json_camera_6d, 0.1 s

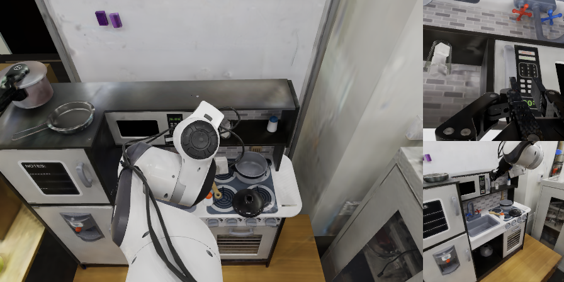R -70 -16 855, -14 -4 99, -98 15 -14, 22. Camera 940, -1 -68 -73
{"arm": {"position": [-0.070, -0.016, 0.855], "rotation": [0.143, 0.988, 0.064, -0.979, 0.151, -0.136], "gripper": 0.022}}

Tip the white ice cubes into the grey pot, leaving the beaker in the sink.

{"arm": {"position": [0.010, -0.027, 0.891], "rotation": [0.135, 0.989, 0.056, -0.983, 0.140, -0.119], "gripper": 0.060}}
